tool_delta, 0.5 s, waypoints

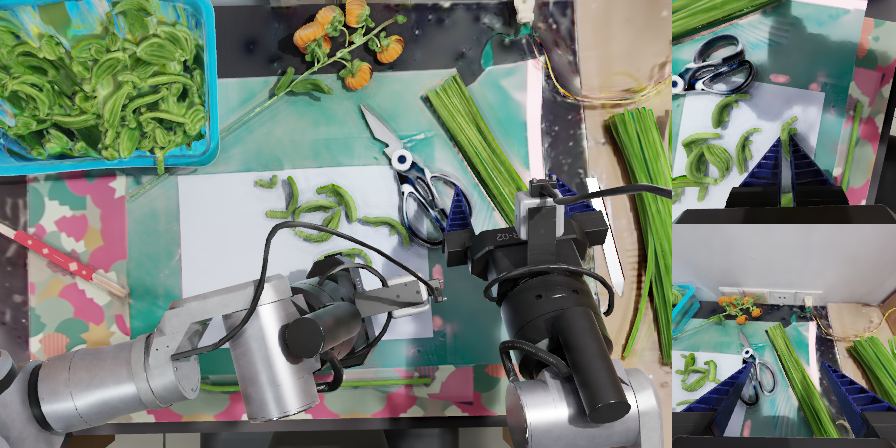R 185 921 90, -13 59 80, 99 1 14, 103. L 36 1005 -39, 40 91 10, 24 0 -97, 12. Camera 1020, 0 100 5, 100 0 0

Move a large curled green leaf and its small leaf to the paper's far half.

L506487458500500500488
